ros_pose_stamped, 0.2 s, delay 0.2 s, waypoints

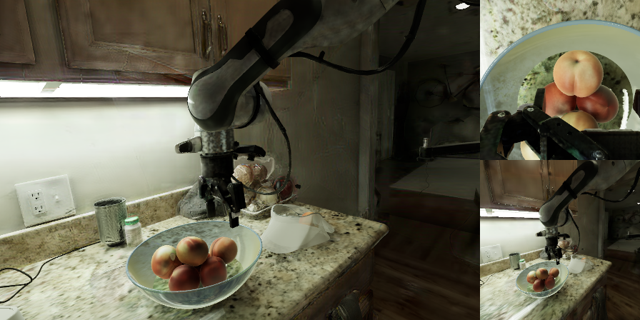R 665 -55 137, -1 0 -100, -95 33 1, 88. Camera 319 400 380, 52 -84 -17, -85 -52 -7
pose: {position: {x: 0.6647, y: -0.0548, z: 0.1370}, orientation: {x: 0.581, y: -0.814, z: -0.004, w: 0.005}}
gripper: {position: 0.0882}

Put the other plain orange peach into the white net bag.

pose: {position: {x: 0.6713, y: -0.0550, z: 0.0922}, orientation: {x: 0.579, y: -0.815, z: 0.001, w: 0.000}}
